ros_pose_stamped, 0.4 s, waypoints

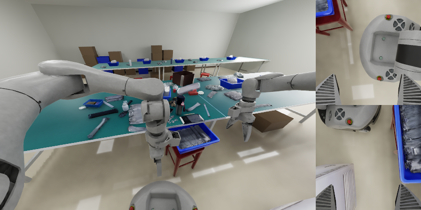R 452 -495 115, -21 -4 -98, 96 17 -21, 119. L 272 37 120, 0 0 -100, -99 -13 0, 119. Base. Camera 52 26 628, 82 2 -57, 2 -100 -1
right_pose: {position: {x: 0.4521, y: -0.4947, z: 0.1146}, orientation: {x: -0.638, y: -0.763, z: 0.081, w: 0.067}}
right_gripper: {position: 0.1189}
left_pose: {position: {x: 0.2715, y: 0.0373, z: 0.1201}, orientation: {x: 0.751, y: -0.660, z: -0.001, w: 0.002}}
left_gripper: {position: 0.1189}
base: {forward: 0.0000, left: 0.0000, turn_left: 0.000}

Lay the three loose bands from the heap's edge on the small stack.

right_pose: {position: {x: 0.4518, y: -0.4945, z: 0.1146}, orientation: {x: -0.640, y: -0.760, z: 0.085, w: 0.073}}
left_pose: {position: {x: 0.2714, y: 0.0374, z: 0.1202}, orientation: {x: 0.751, y: -0.660, z: -0.006, w: 0.004}}
base: {forward: 0.0177, left: 0.0094, turn_left: -0.001}
